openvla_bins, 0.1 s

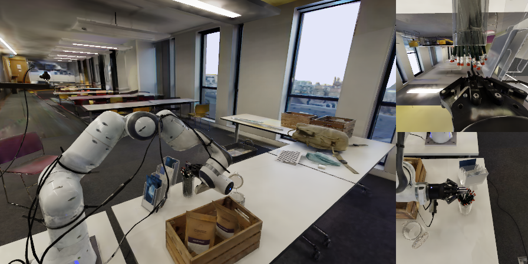R -62 196 1161, -62 -21 76, -79 14 -60, 5. Camera 720, 2 -96 -27

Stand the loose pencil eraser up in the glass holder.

128 128 128 128 128 128 0
